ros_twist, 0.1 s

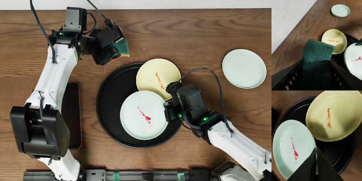R 264 -72 73, 44 42 -79, 39 -88 -25, 4. L 435 116 197, 33 -60 -73, -89 -45 -4, 53. Camera 29 38 894, 34 1 -94, 0 -100 -1

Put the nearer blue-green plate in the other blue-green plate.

right_twist: {linear: {x: 0.040, y: 0.008, z: 0.139}, angular: {x: -0.06, y: 0.10, z: 0.12}}
right_gripper: {position: 0.000}
left_twist: {linear: {x: 0.000, y: 0.000, z: 0.000}, angular: {x: 0.00, y: 0.00, z: 0.00}}
left_gripper: {position: 0.013}
